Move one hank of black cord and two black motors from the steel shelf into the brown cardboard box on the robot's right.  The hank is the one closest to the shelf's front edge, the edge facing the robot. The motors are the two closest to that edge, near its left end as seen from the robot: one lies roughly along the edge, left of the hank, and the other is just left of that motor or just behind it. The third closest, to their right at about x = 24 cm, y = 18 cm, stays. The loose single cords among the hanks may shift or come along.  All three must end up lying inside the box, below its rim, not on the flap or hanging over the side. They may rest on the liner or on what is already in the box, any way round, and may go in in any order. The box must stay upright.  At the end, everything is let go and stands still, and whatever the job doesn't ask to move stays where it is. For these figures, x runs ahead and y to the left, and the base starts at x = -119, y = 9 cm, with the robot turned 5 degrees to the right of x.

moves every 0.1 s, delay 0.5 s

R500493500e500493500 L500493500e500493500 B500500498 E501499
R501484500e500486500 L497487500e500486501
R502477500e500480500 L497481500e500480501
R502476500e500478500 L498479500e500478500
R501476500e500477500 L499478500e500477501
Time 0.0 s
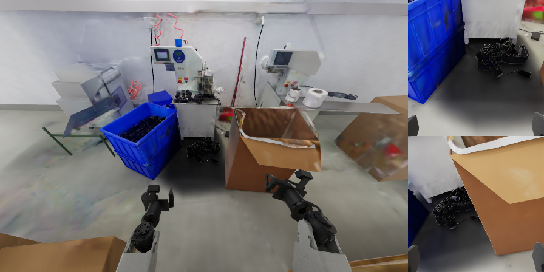C543 R579632322501537593594530487089e555654174 L451662323499535594600501501089e459651164 E500542

R501475500e500477500 L499478500e500477500
R501475500e500477500 L499477500e500477500
R501475500e500477500 L500478500e500477500
R501475500e500477500 L500478500e500477500
R502475500e500477500 L499478500e500477500
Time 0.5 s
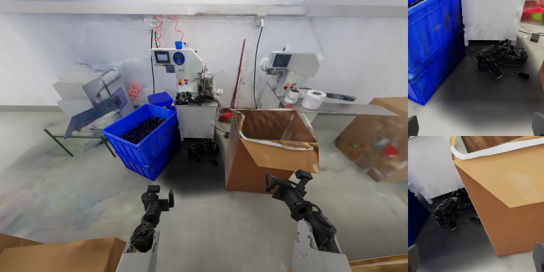C543 R579628325502537593594530486089e554649177 L451657326499535594600501501089e458647167 E500542

R501476500e500477500 L499477500e500477500
R501476500e500477500 L500477500e500477500
R501476500e500477500 L500478500e500477500
R501476500e500477500 L499478500e500477500
R501476500e500477500 L499478500e500477500
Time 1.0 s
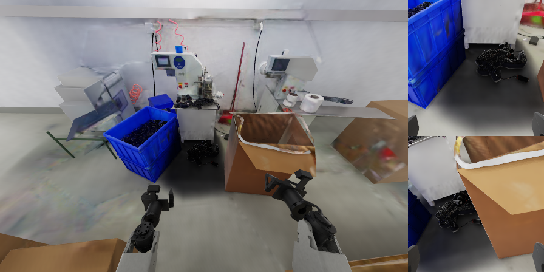C542 R577625325501537593594530487089e552647177 L448654325498535594600501501089e457644166 E500542

R501476500e500477500 L500478500e500477500
R501477500e500477500 L500477500e500477500
R501481500e500482501 L499482500e500482500
R500488500e500489500 L499489500e500489500
R500494500e500494500 L500496500e500494500
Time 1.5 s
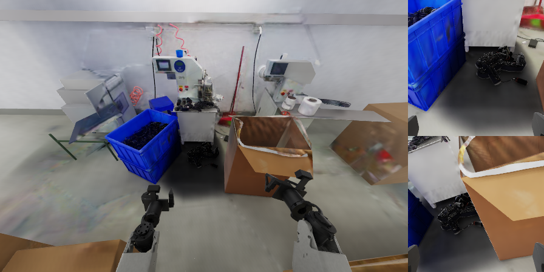C542 R578622330500537593595530488089e555644182 L450651329498535594600501502089e460641170 E500542

Re500496499 Le500496500
Re500496499 Le500496500
Re500496499 Le500496500
hold
hold
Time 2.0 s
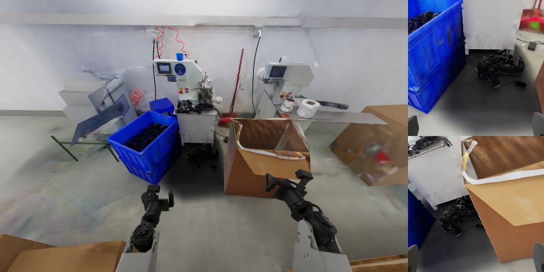C543 R580628319502537593594530486089e554650172 L452657322500535594600501500089e458647163 E500542

hold
hold
hold
hold
L500498500
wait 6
B505501500
B510502500
B515503499
B518504499
B520504499
B520504499
B520504499
B520505499
B520505499
B520505498
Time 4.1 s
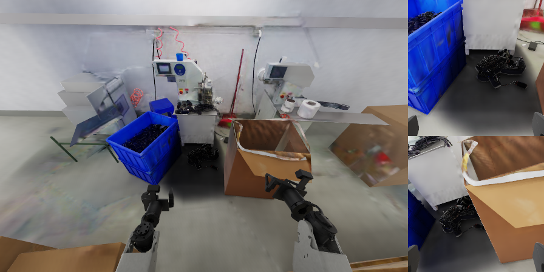C541 R583626326502537593594530486089e556648178 L455655329500535594600501500089e461645169 E500542

B520505498
B520505499
B519505499
B519505499
B519505499
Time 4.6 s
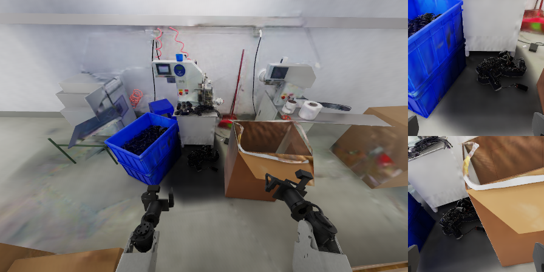C542 R580628325502537593594530486089e553650178 L452657328500535594600501500089e458647169 E500542

B520505499
B520505499
B520505499
B520505499
B520505498
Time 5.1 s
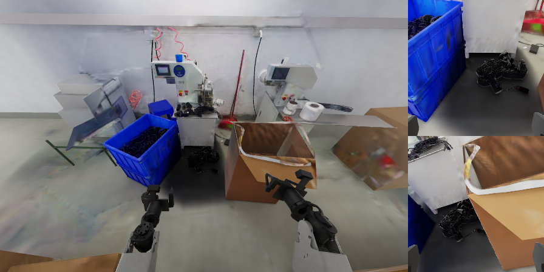C542 R576627326502537593594530486089e550649179 L448656329500535594600501500089e454646170 E500542

B519505498
B519505499
B519504499
B520504499
B520504499
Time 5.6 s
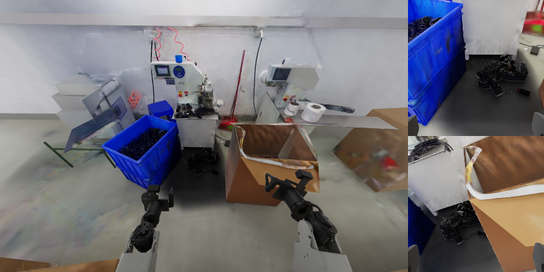C542 R580629326502537593594530486089e554651179 L452658328499535594600501500089e458648169 E500542

B520505499
B520505499
B520505499
B520505499
B520505498
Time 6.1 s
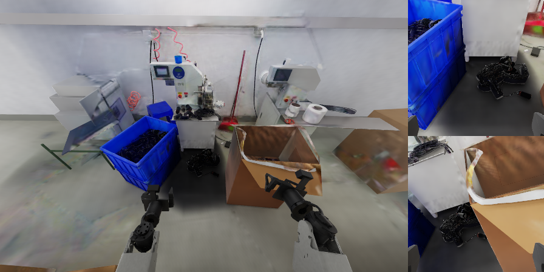C542 R577626326502537593594530486089e551648178 L449655328500535594600501500089e455645169 E500542

B520505498
B519505499
B519505499
B519505499
B520505499
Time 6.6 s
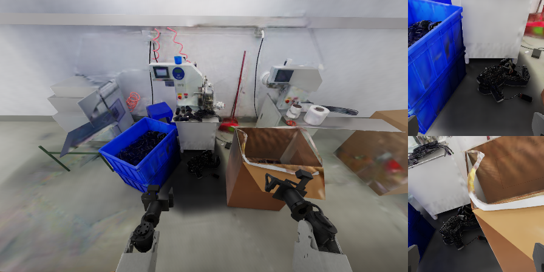C543 R578632324501537593594530487089e553654176 L450662325499535594600501501089e457651166 E500542

B520505499
B520505499
B520505499
B520505499
B520505499
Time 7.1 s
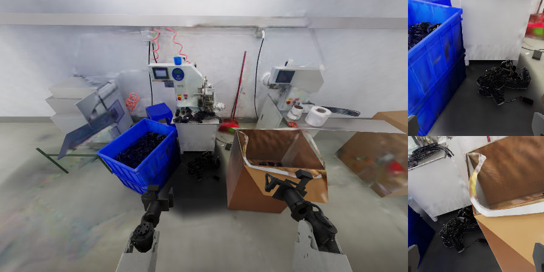C542 R578628326501537593594530487089e554650178 L450657327499535594600501501089e458647168 E500542

B520505499
B519505498
B519505498
B519505499
B519504499
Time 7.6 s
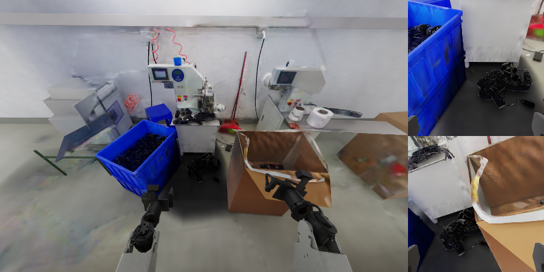C543 R578630323501537593594530487089e553652176 L450659325499535594600501501089e458649166 E500542

B520504499
B520504499
B520505499
B520505499
B520505499
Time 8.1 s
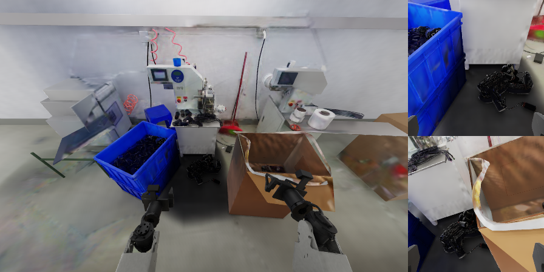C542 R580627327500537593595530488089e557649179 L452657327498535594600501502089e461646168 E500542

B520505499
B520505499
B519505499
B519505498
B519505498
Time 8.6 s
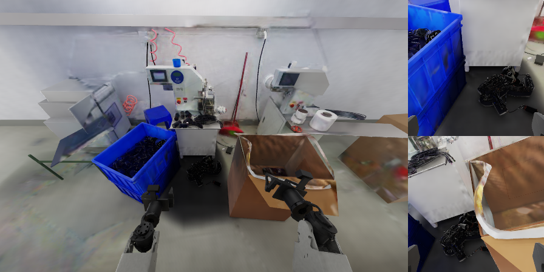C542 R579627325502537593594530486089e554649177 L451657327499535594600501500089e458646167 E500542

B520505499
B520505499
B520505499
B520505499
B520505499
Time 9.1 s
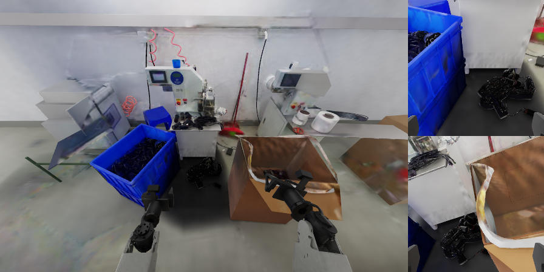C542 R579628327501537593594530487089e554650179 L451658328499535594600501501089e459647169 E500542

B520505499
B519505499
B519505499
B519505499
B519505498
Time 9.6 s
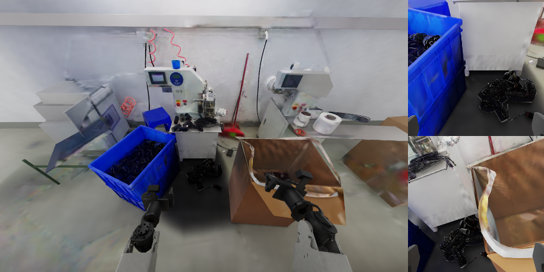C542 R584630328501537593594530487089e559652180 L456659329499535594600501501089e464649170 E500542

B520505499
B520505499
B520505499
B520504499
B520504499
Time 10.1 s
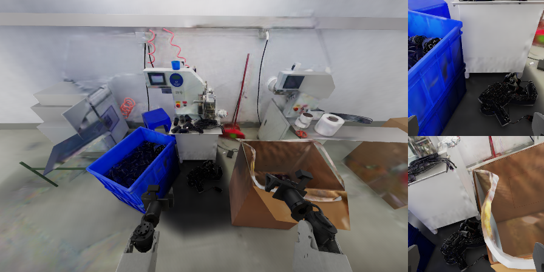C542 R582628320503537593594530485089e555650173 L454658324500535594600501499089e459647164 E500542

B520504499
B520505499
B519505498
B519505498
B519505498
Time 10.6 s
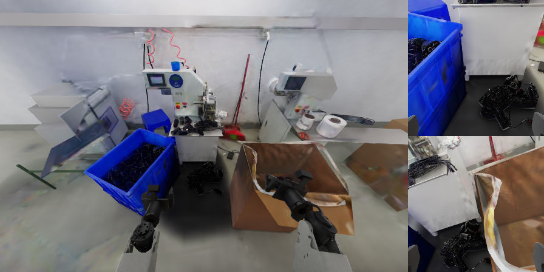C543 R582632325502537593594530486089e556654178 L454661328500535594600501500089e461651168 E500542

B520505499
B520505499
B520505499
B520505499
B520505499
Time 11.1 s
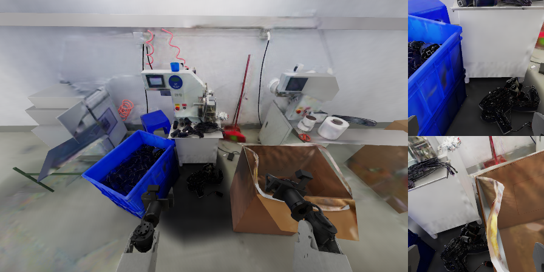C542 R579627326501537593594530487089e554649178 L451656328499535594600501501089e458646168 E500542

B519505499
B519505499
B519505499
B520505499
B520505499
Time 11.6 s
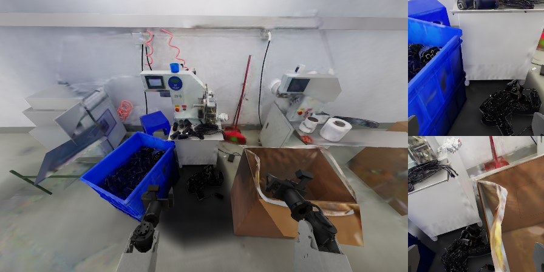C542 R580624327501537593594530487089e556646179 L452653328499535594600501501089e460643168 E500542

B520505499
B520505498
B520505498
B519505499
B519505499
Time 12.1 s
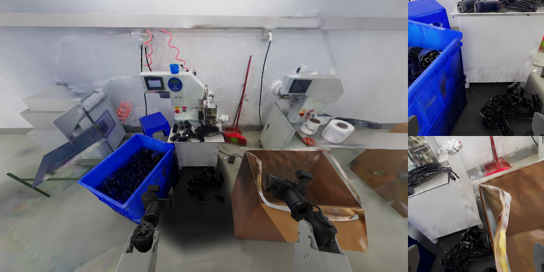C542 R581627324501537593594530487089e557649176 L453656325499535594600501501089e461646165 E500542

B519505499
B519505499
B520505499
B520505499
B520504499
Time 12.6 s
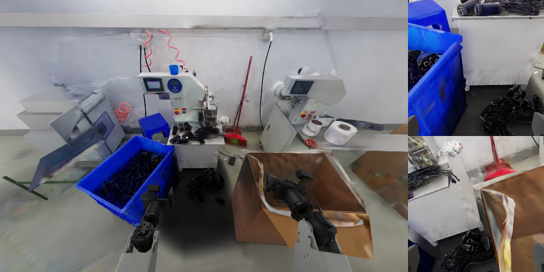C542 R577627327501537593594530487089e552649179 L449656328499535594600501501089e457646169 E500542

B520504499
B520504498
B520505498
B520505499
B519505499
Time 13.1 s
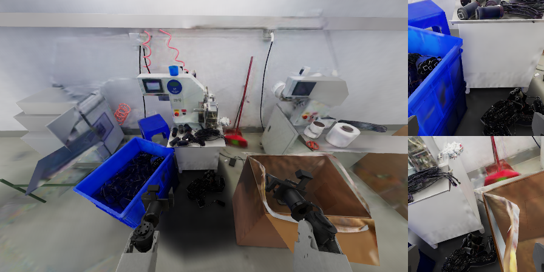C543 R578628325502537593594530486089e552650178 L450657328499535594600501500089e457647168 E500542

B519505499
B519505499
B520505499
B520505499
B520505499
